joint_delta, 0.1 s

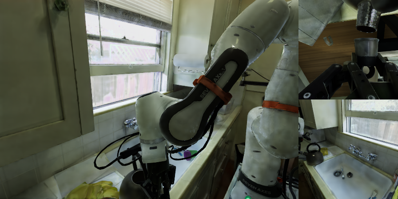R joints 20 -9 31 -151 23 134 -141, 211 316 166, -25 3 -97, -12 -99 0, 35. Camera 13 621 609, 64 -72 -28, -74 -67 3

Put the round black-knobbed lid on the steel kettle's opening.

R498507500501497509505465
